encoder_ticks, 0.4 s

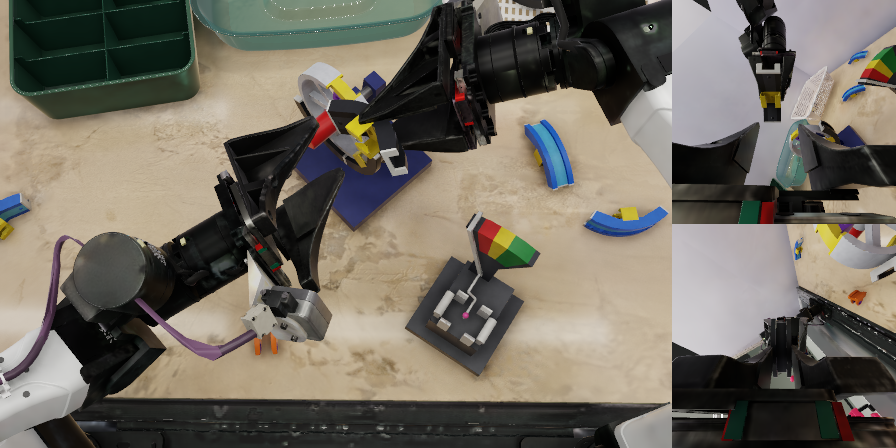R joints 20 94 94 -52 -60 58, 276 -31 321, -2 92 -40, -30 -39 -87, 30. L joints -47 63 28 47 14 61, 254 20 294, 48 -86 19, -31 -36 -88, 61. Camera -2 -2 848, 33 1 -94, 1 -100 -1
2273,3121,3113,1453,1362,2706,30,1518,2767,2363,2585,2210,2745,61

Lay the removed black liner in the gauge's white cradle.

2273,3121,3113,1453,1362,2706,16,1535,2843,2414,2638,2230,2733,62
